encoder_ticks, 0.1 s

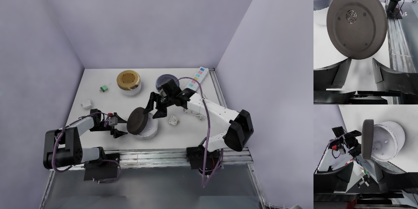R joints 40 82 66 -34 -30 59, 196 6 198, 10 73 -67, -9 -67 -74, 71. L joints 5 78 27 -40 74 91, 176 164 71, 8 -96 -26, -100 -8 0, 71. Camera -135 6 857, 51 -5 -86, -8 -100 2
2507,2981,2794,1656,1706,2717,71,2104,2936,2354,1594,2892,3083,71

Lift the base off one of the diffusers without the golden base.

2518,2999,2795,1650,1716,2731,72,2104,2936,2354,1595,2892,3083,71
